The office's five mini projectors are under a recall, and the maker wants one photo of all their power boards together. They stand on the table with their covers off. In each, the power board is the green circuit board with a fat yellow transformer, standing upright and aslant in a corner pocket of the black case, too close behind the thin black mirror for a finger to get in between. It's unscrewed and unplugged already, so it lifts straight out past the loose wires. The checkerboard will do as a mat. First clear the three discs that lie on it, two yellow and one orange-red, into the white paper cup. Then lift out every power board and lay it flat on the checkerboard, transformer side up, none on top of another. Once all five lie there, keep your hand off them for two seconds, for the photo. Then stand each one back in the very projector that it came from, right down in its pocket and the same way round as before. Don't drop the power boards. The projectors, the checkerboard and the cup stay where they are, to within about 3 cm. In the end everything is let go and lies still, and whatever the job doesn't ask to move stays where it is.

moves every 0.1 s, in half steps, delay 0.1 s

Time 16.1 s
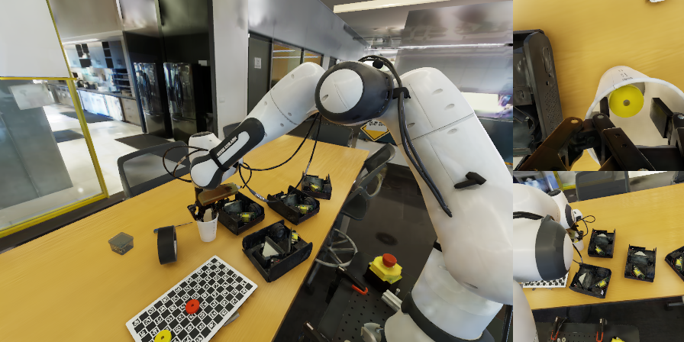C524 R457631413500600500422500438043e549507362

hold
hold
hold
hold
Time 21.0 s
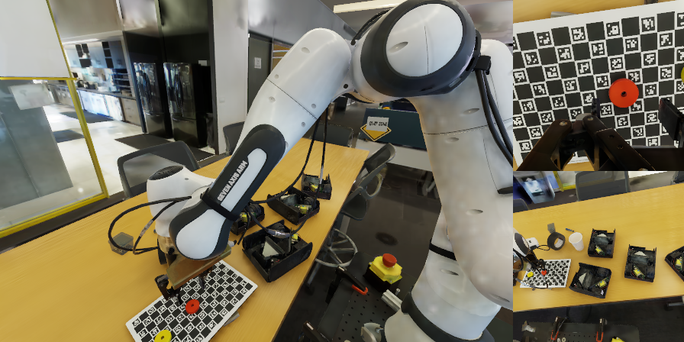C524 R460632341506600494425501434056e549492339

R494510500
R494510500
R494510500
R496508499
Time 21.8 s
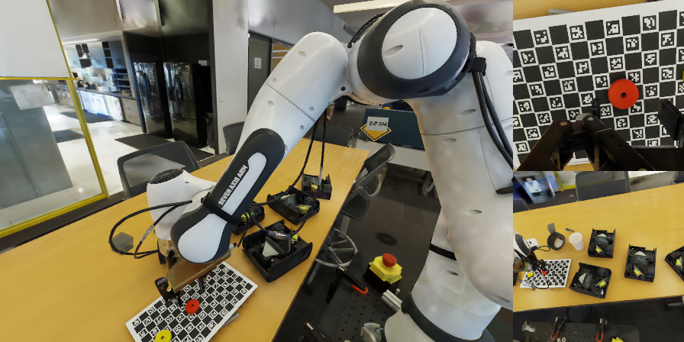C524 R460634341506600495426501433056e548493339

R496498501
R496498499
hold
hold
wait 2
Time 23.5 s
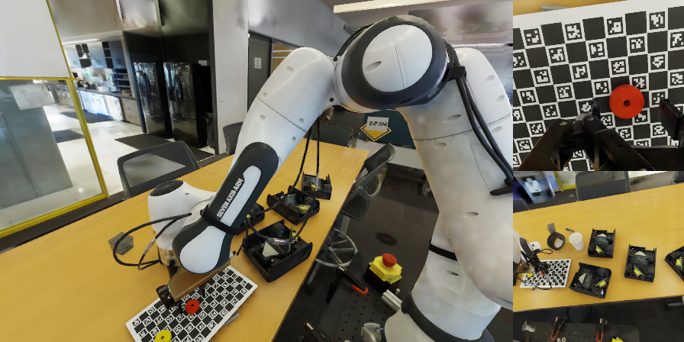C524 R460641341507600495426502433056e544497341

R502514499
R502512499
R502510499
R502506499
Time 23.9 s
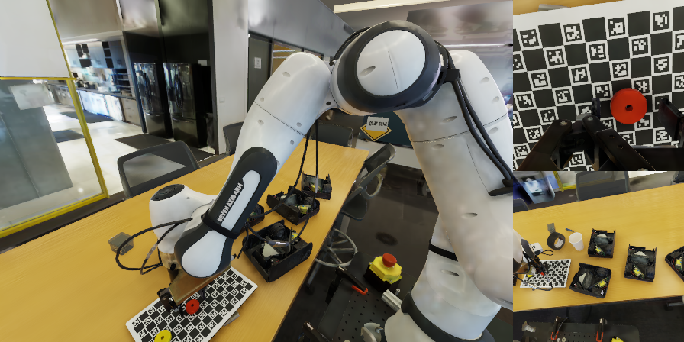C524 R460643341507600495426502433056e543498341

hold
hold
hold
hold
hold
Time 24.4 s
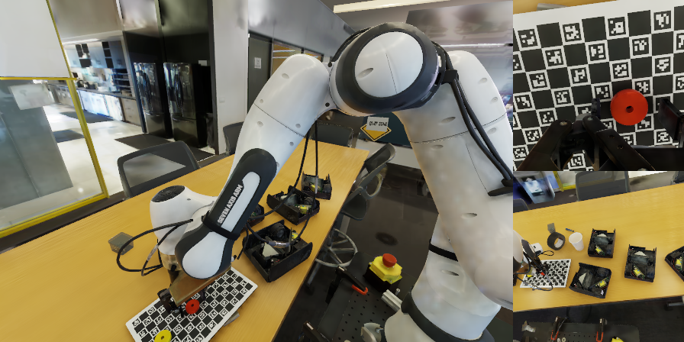C524 R460644341506600495426501433056e543499341

hold
R504500499500498500460
R504500499500498500460
R504498499500498500460
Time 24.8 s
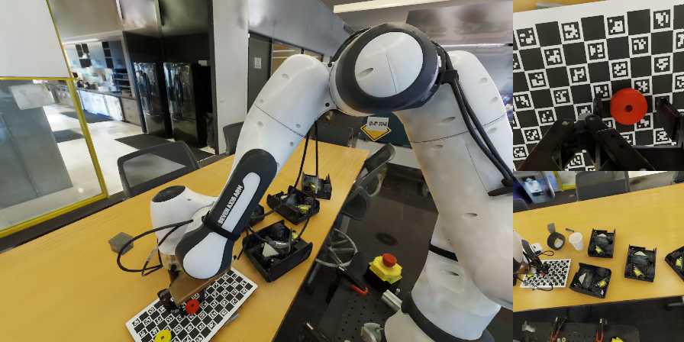C524 R460644341506600495426501433049e543499341

R504498499500500500460
R502498499500500500464
R502498499500500500465
R502498499500500500465
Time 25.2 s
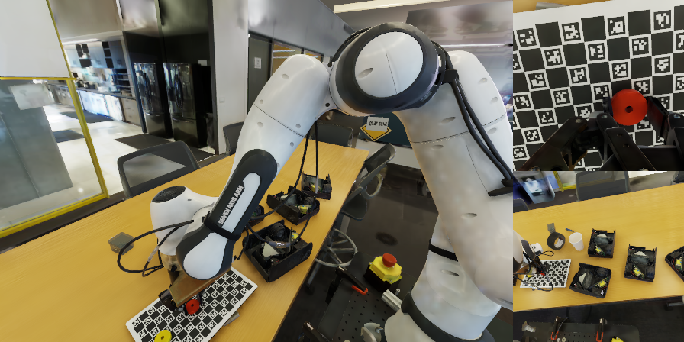C524 R460644341506600495426501433036e543498341

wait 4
R502488499
R502478499
R501436508
R502396516
R504372545500500500490
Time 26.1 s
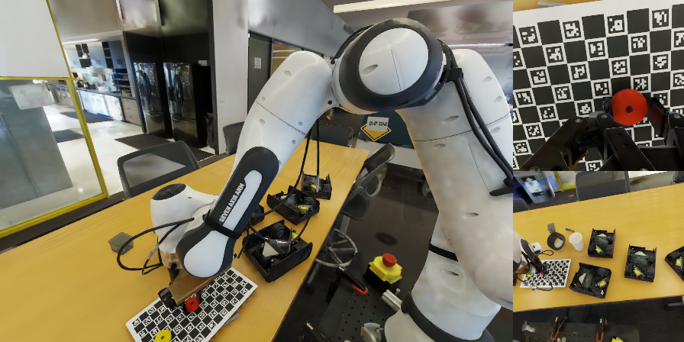C524 R459641341505600496426501433036e545497340

R509362571
R513386587
R513414589497496497490
R507438583495496498490
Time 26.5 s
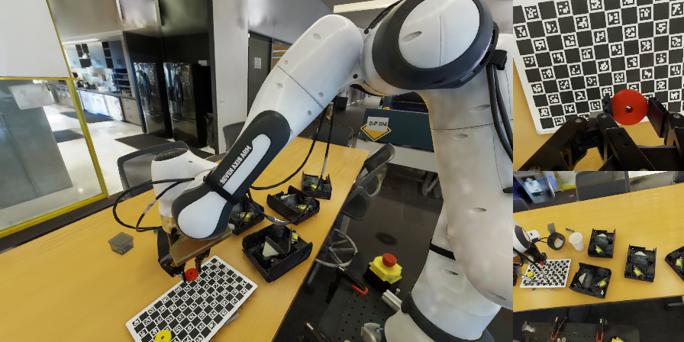C524 R459623352503600499425501434036e553489339

R501462555494496496490
R497470556492496496490
R494470564493496498490
R492466577493498498490
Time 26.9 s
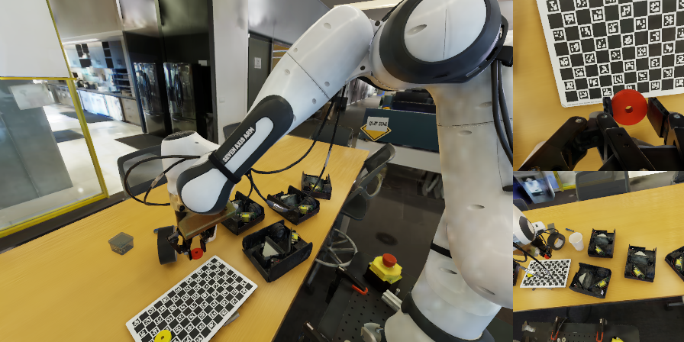C524 R460617363502600500425502433036e556487340

R494472566495498498490
R494476570494498496490
R491480574492496496490
R488482583493496498490
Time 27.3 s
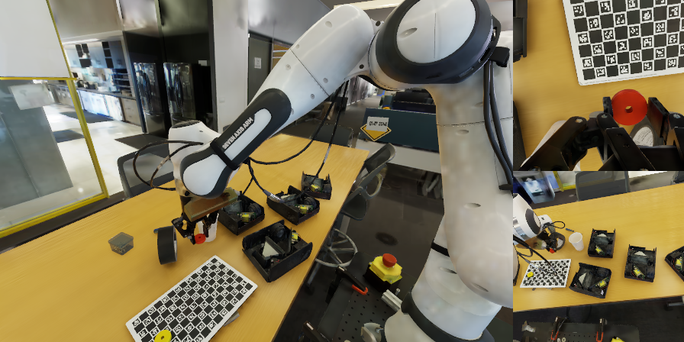C524 R460613375501600501425502434036e557488342

R487490569493496498490
R488496572493496498490
R486500578490496497490
R485500588492496496490
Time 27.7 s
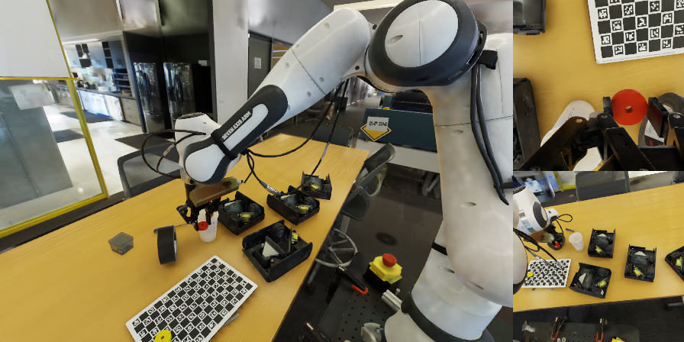C524 R460611386500600502425502433036e558489345

R486502571490498497490
R484508574491498499490
R483512570491496499490
R485514569493496498490
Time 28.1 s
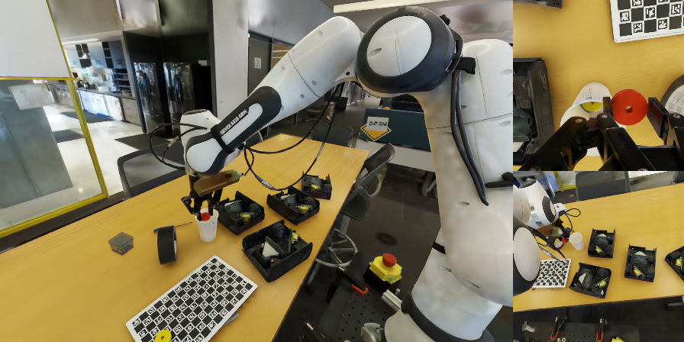C524 R459611397500600503425502434036e556492350

R485514565493496498490
R488512553493496498490
R488516543492496496490
R489518534492496496490
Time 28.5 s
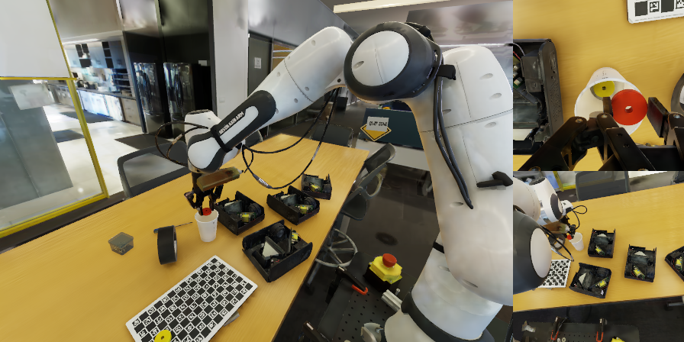C524 R458612406499600503425501434036e555495353

R491518529492496496490
R492518526492496496490
R494518525492496496490
R494518525493496498490
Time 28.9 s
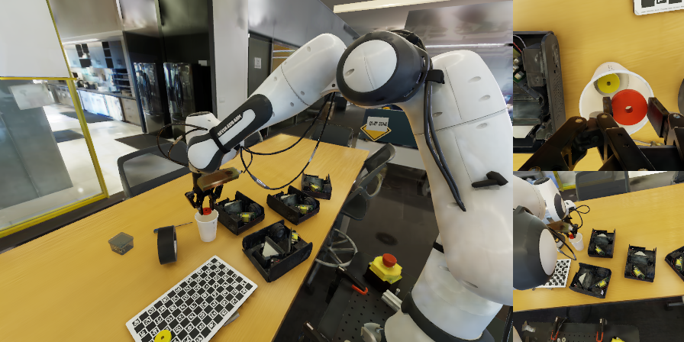C524 R458614409499600503425501434036e553497355

R496518523493496498490
R495514521495496498490
R494510517495496498490
R492506514495496498490
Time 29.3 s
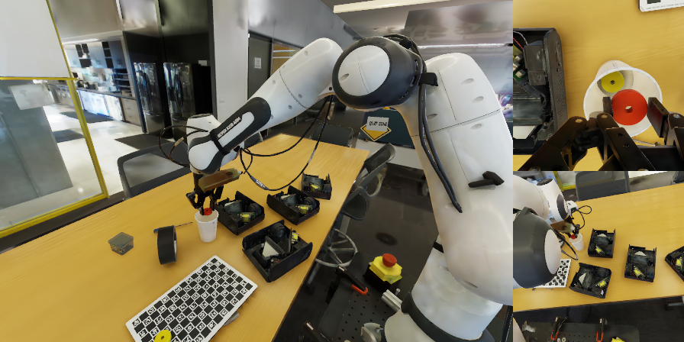C524 R458616411499600502425501434036e553499356

R494504513495496498490
R495504510495496498490
R495504510495496498490
R497504510495498498490
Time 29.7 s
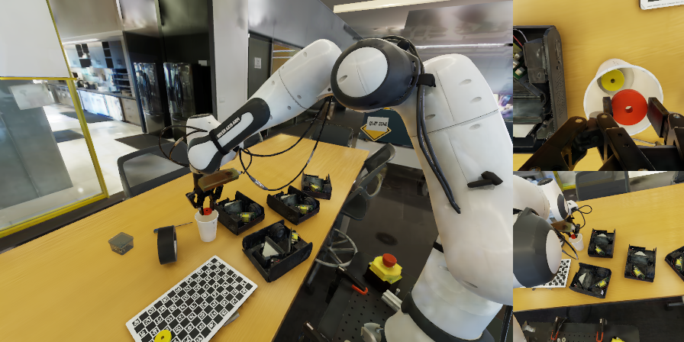C524 R457616412499600502426501433036e552499357

R496504506
R496502501
R496500495
R497498492
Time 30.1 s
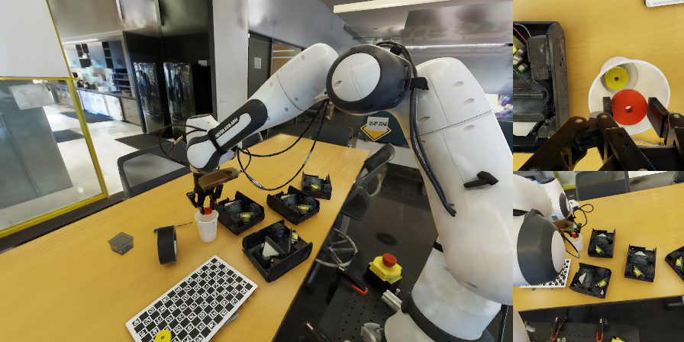C524 R457617413501600501426501432036e551501358

R499496492
R500498494
R501498497
hold
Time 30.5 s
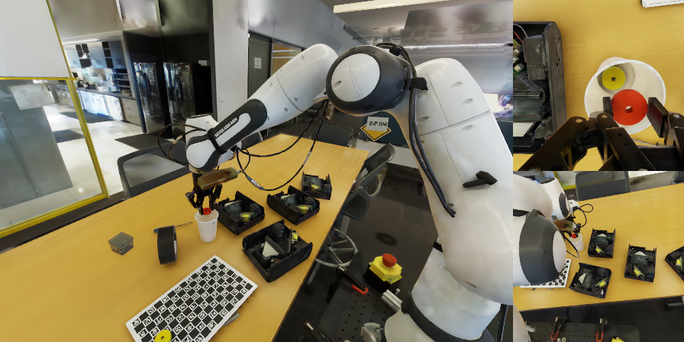C524 R457617413500600500426500432036e551501359

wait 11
R502506499
R500516500
R500528500
R499542503
R495550504
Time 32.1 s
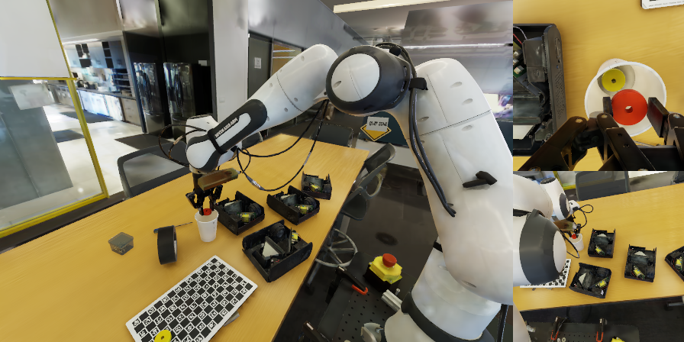C524 R457618412501600499426500433036e551502359

R494552506
R491550510
R488546513
R488536515506500504490
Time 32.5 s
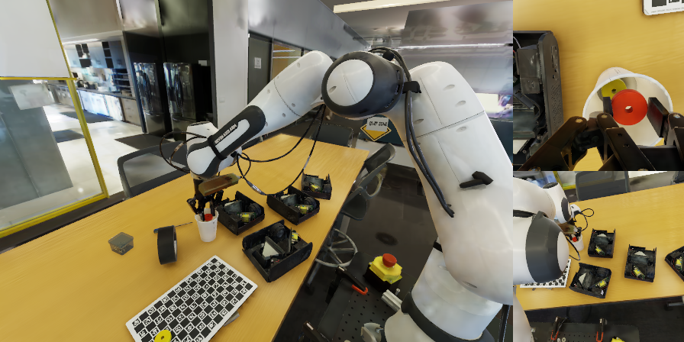C524 R458623411502600497426500433036e550504360

R489532517506500504490
R489530517506500504490
R489528517506500504490
R491530516506500504490
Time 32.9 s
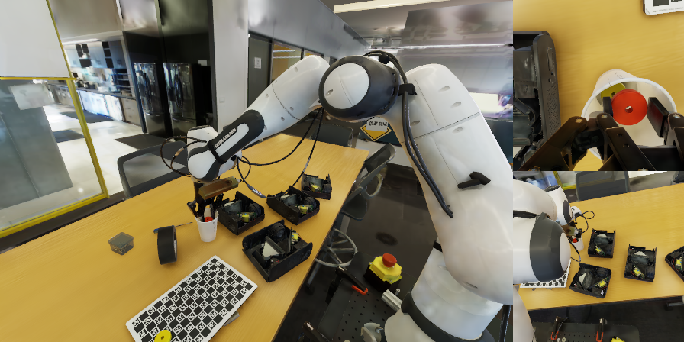C524 R458626411502600497426499433036e549505361

R493530515508500504490
R495530515508500504490
R495528515508500504490
R495524515507500502490
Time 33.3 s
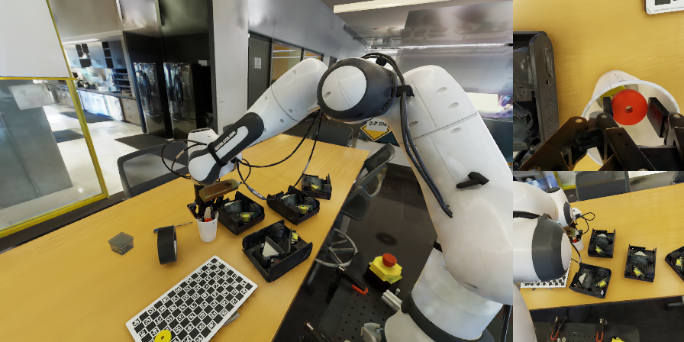C524 R458628411501600497426499433036e549506361

R495520515507500502490
R493516515507500502490
R493516515508500504490
R493516515508500504490
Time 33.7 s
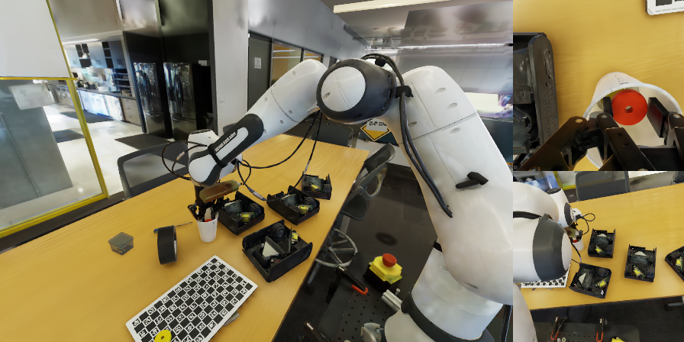C524 R458629411501600497426499433036e549506361

R496514512507500502490
R496512508
R497506503
hold
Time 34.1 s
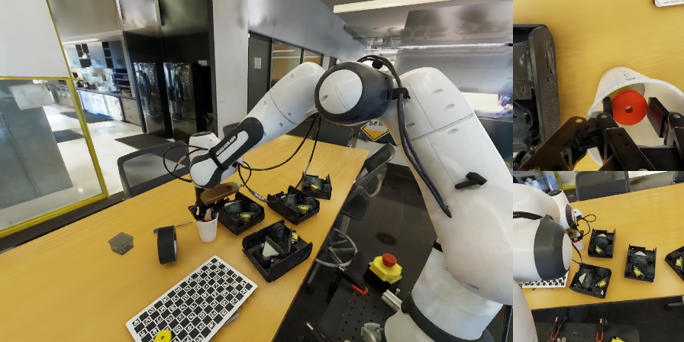C524 R457631412500600499427499432036e548507362

hold
hold
hold
hold
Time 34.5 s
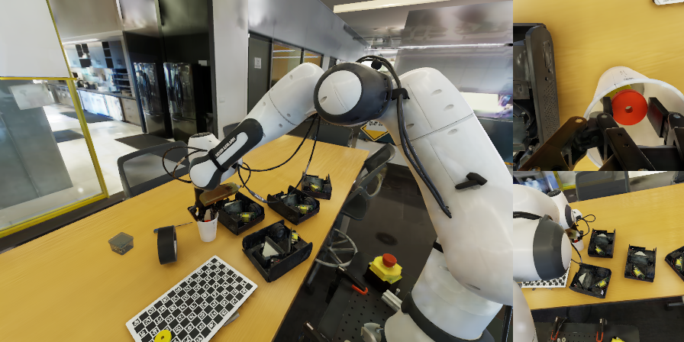C524 R457631412500600500426500433036e548507361

hold
hold
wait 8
R501498497500498500514
R502498499500498500508
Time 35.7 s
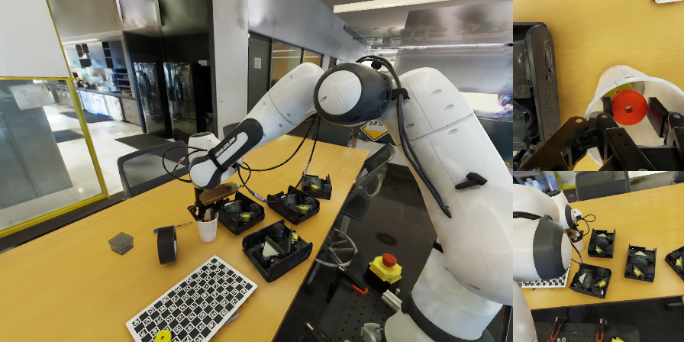C524 R457631413500600500426500433036e548507361

R501498497500498500508
hold
hold
hold
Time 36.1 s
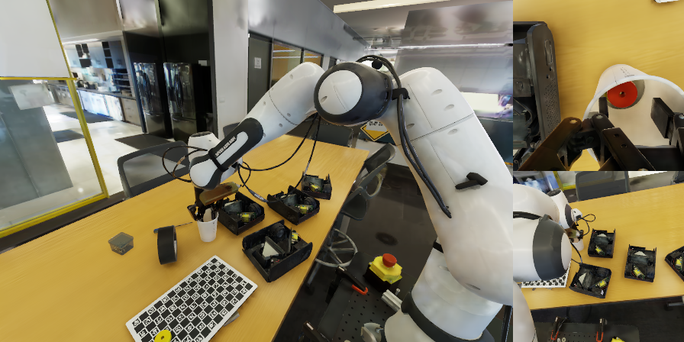C524 R457631413500600500426500433044e548507361

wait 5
R501494497
R502486499
R502464499
R504446499
R505422483
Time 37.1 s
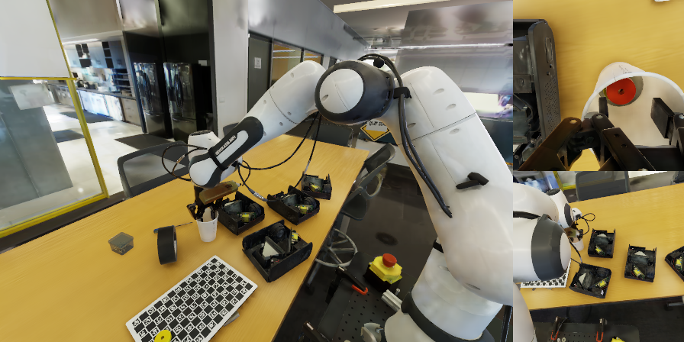C524 R456629413499600501426500432044e549506360

R506404470
R504420441495500498500
R503440416492502496500
R502464401492502496500
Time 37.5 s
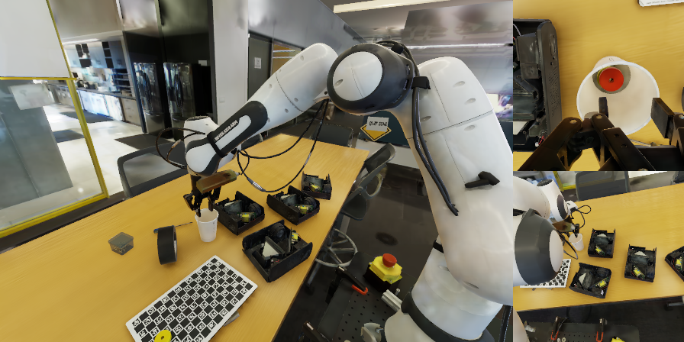C524 R455616410499600502428501431044e551500357

R501482393494504496513
R501490393494504496513
R500492394494506496510
R498494396495506498500
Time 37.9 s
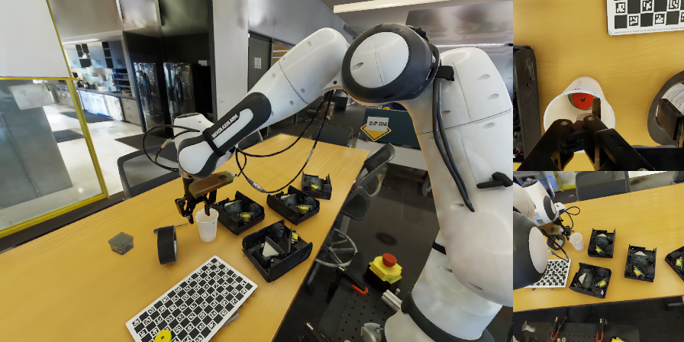C524 R454613395501600501430501429056e553495351

R497494399495506498500
R495496400496506499500
R493498400496506499500
R493500400494506500500
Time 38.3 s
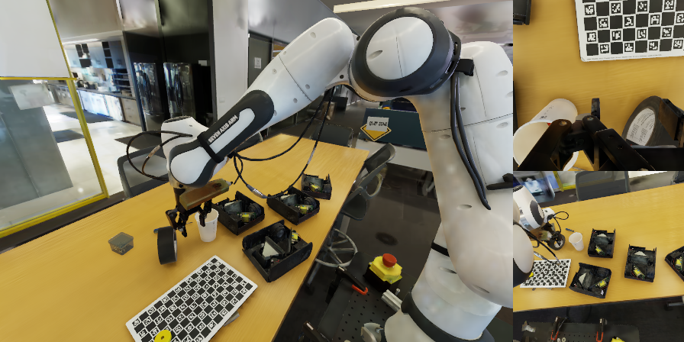C524 R453613379503600500430502428057e553493346

R492502401494506500500
R490506402494506502500
R488508402496506501500
R486510403496506501500
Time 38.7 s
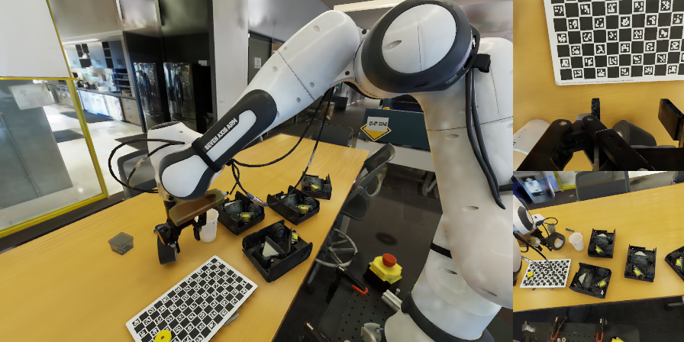C524 R453614364505600498431502427057e552491342

R484512404496506501500
R482514404497506503500
R483516406497506503500
R483522406497506503500
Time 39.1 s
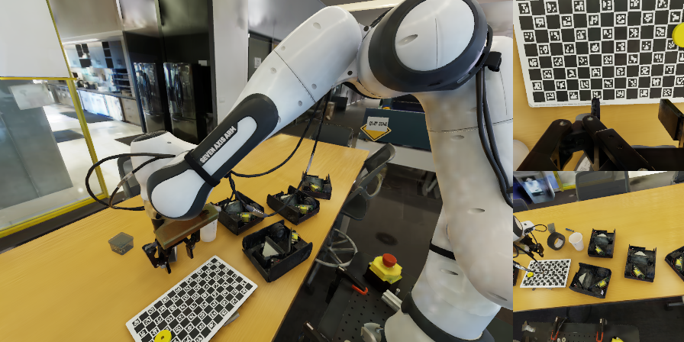C524 R451616349506600498432502427057e551491338

R482526409496506501500
R480532409496506501500
R478542416496504501500
R477550425496504501500
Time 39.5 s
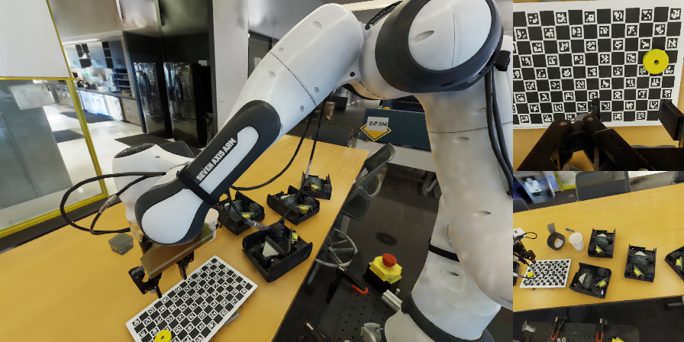C524 R451619335507600497433502426057e549491335

R477552438496506501500
R478548451499506503500
R477538466499506503500
R477534477499506503500
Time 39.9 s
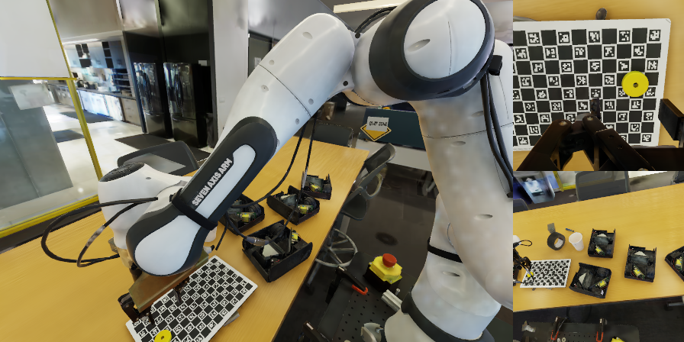C524 R451625325507600496433502426057e545493333

R477532485499506503500
R478532491499506503500
R478532493499506503500
R476530494499506503500
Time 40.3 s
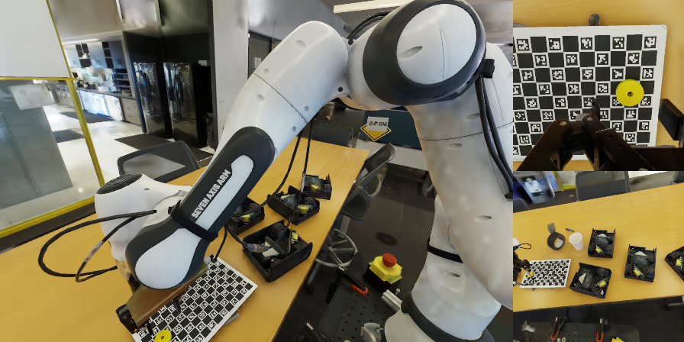C524 R451628323507600496433502425057e544495333

R476530494499506503500
R476530494499506504500
R475524494499506504500
R476520498501506502500
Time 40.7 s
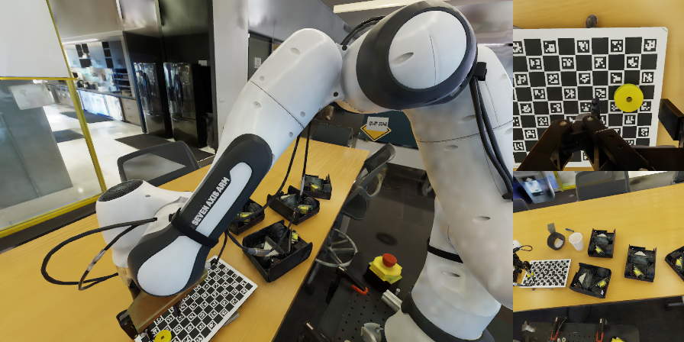C524 R451631322507600495434501425057e542496333

R477514500501506502500
R477512502501508502500
R475510503501508502500
R475510503501506502500
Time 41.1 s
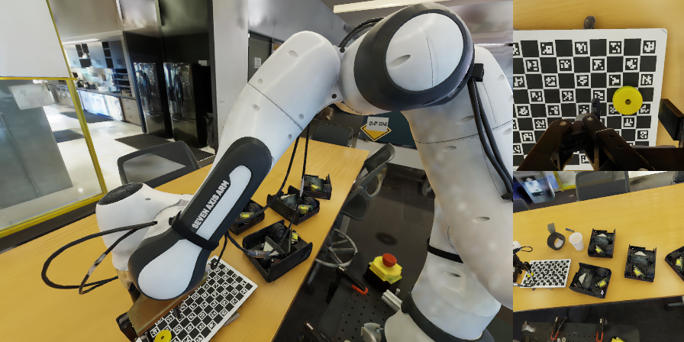C524 R450632321507600495433501426057e542497333

R477510502
R484508502
R492506501
R496502501
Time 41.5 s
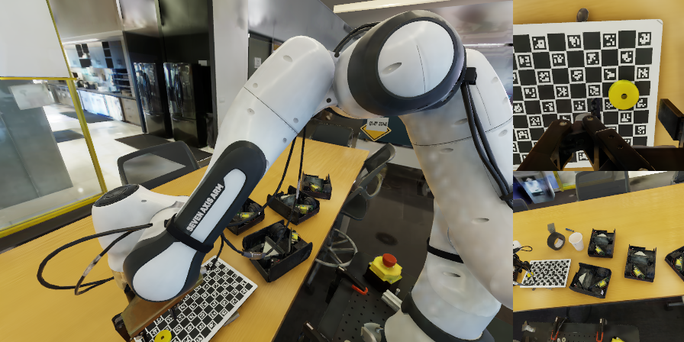C524 R448633321507600495432501427057e540498333

hold
hold
R502496499
R504498499
R504498499
R504498501
R504498501
R504498501
R504498501
R504498501
R504498501
R504498501
R504498501
R504498501
R504498501
R503498501
R503498501
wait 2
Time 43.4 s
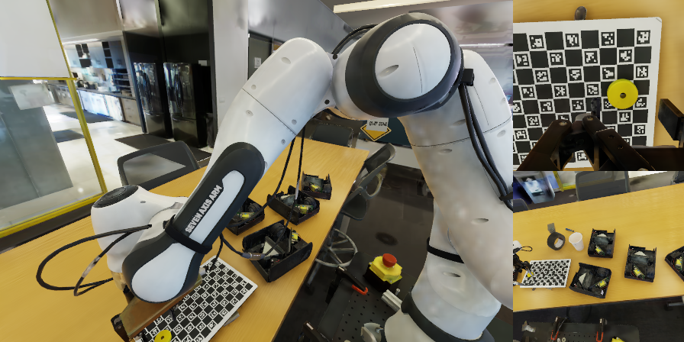C524 R448633321506600495432501427057e540499333

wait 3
R498508501
R496518501
R496530499
R495538498
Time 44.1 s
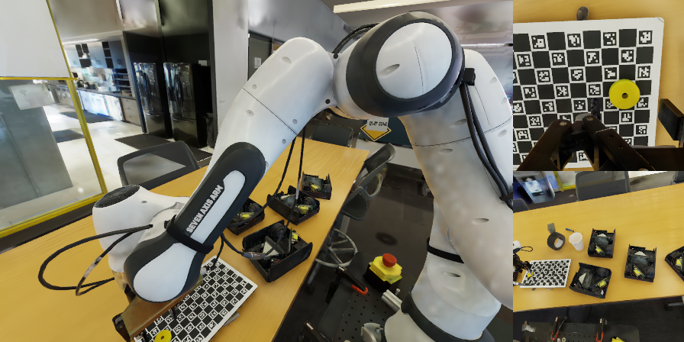C524 R448634322506600495432501427057e540499333

R492538496
R492538495
R491536493
R491532493
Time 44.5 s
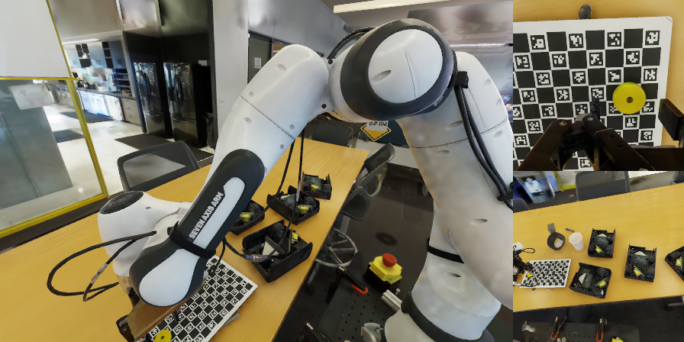C524 R449637322506600495432501427057e539500334

R491532493
R494532494
R494528494
R494526494
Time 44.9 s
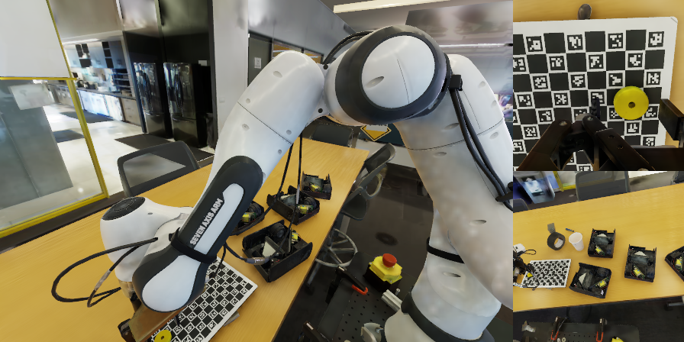C524 R449640322506600495432501427057e538501334

R494522494
R494518494
R494516494
R492514495
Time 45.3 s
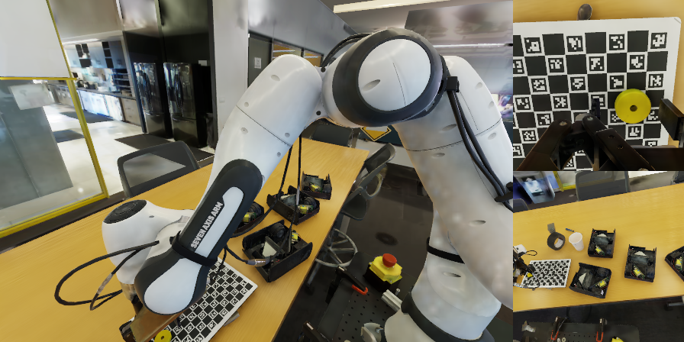C524 R449641322506600495432501427057e537502334

R492514495
R492514495
R492514495
R492510496
R491504499
R492500501
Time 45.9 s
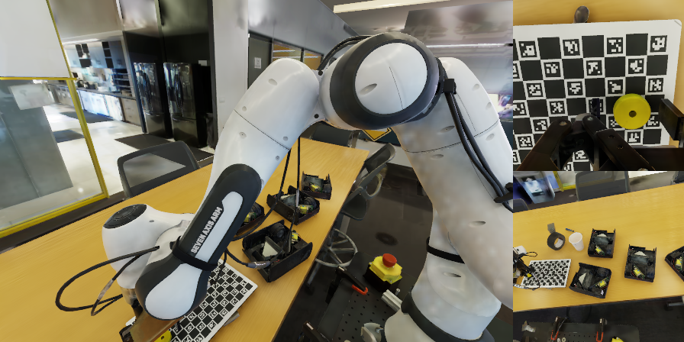C524 R449643321507600495432501427057e536503334

R494498502
hold
hold
hold
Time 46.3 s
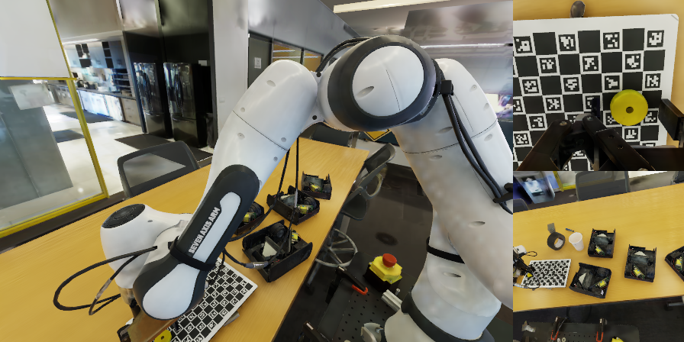C524 R448643321506600495432500427057e536503334

hold
R503500501500500500460
R503500501500500500460
R503500501500500500460
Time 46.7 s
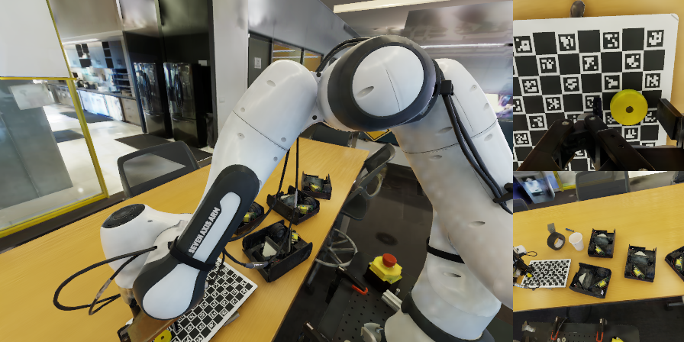C524 R448643321506600495432500427049e536503334

R502500499500500500460
R502500499500500500465
R502500499500500500465
R502500499500500500465
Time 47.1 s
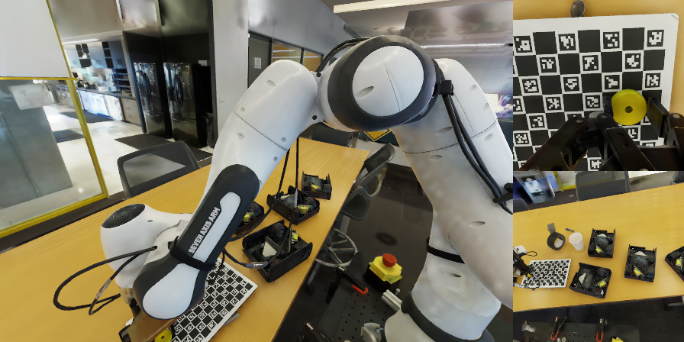C524 R448643321506600495432500427036e536503334

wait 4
R502490499
R502480499
R503442509
R504404518
R511378547
R519368574500500500490
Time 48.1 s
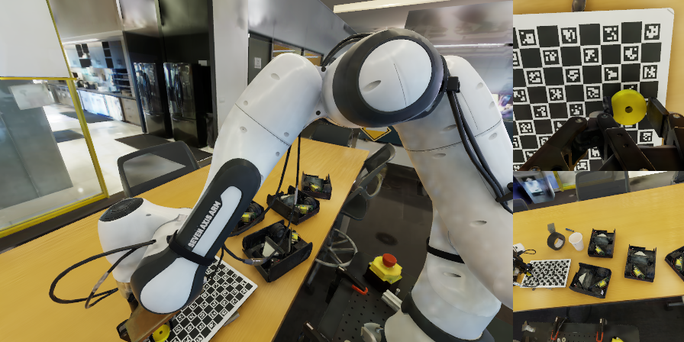C524 R447638323505600497431501427036e538501334

R525388587
R532414588
R536436581495496498490
R530460549495496498490
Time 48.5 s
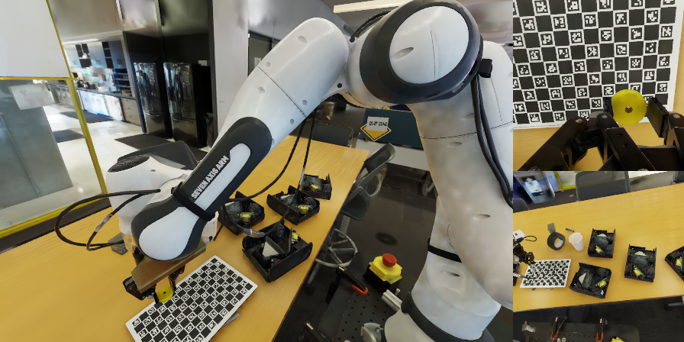C524 R447623338503600499430502428036e545494335

R528466547493496498490
R527466552493496498490
R527462567495496498490
R523466551495496498490
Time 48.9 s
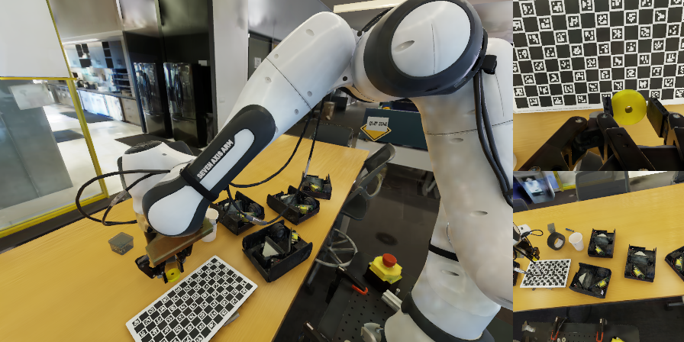C524 R449619347503600499430502429036e549492337

R521466556496496499490
R519468563496496499490
R519468576496496499490
R517472558494496500490
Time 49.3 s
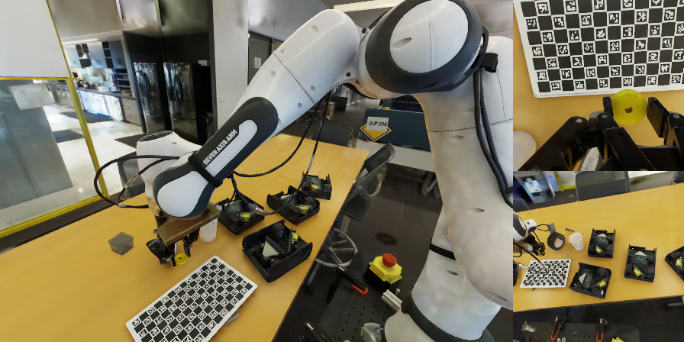C524 R451616358503600500430502429036e551491340

R514472561494496500490
R513474565494496500490
R513472576496496499490
R510476558493496498490
